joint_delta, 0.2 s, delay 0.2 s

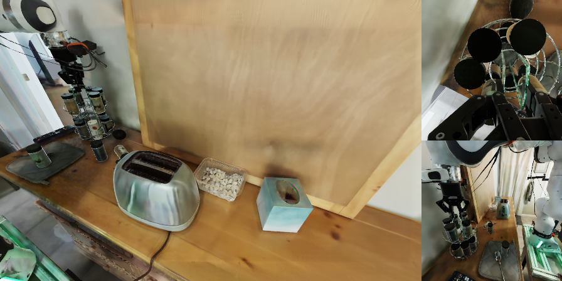R joints 18 4 13 -105 -2 112 -90, 519 297 256, 8 0 -100, -84 -53 -7, 30. Camera 107 -561 542, 74 34 -58, 46 -89 7

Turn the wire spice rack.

R485496503495535501221475
